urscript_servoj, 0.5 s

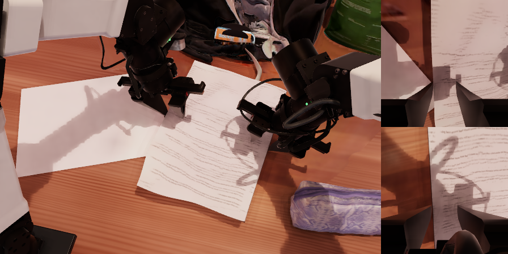R joints 36 105 66 -38 -11 46, 273 -56 49, 6 29 -95, 18 94 30, 36. L joints -22 109 73 -51 17 -17, 302 122 50, -6 -30 -95, -16 -94 31, 37. Camera -47 12 625, 49 11 -87, 21 -98 0
servoj([0.6338, 1.8253, 1.1591, -0.6650, -0.1851, 0.8102]) # right
rq_move(150) # right
servoj([-0.3841, 1.8945, 1.2772, -0.8826, 0.2998, -0.3025]) # left
rq_move(148) # left

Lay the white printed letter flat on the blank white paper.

servoj([0.7226, 1.9031, 1.2604, -0.6557, -0.1864, 0.8933]) # right
rq_move(152) # right
servoj([-0.2838, 1.8513, 1.2240, -0.8998, 0.3325, -0.1947]) # left
rq_move(151) # left
